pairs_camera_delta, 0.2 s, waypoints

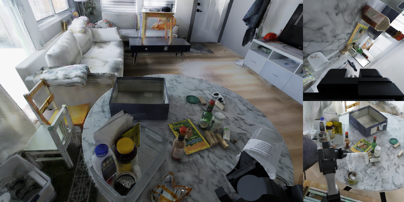R 317 181 495, 0 -25 97, -59 -78 -20, 5. Camera 583, 5 -79 -62

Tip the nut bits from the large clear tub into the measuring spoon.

position x=+2 y=+9 z=+5 rotation rx=-0.1 ry=+2.1 rz=-1.9 grip=-5
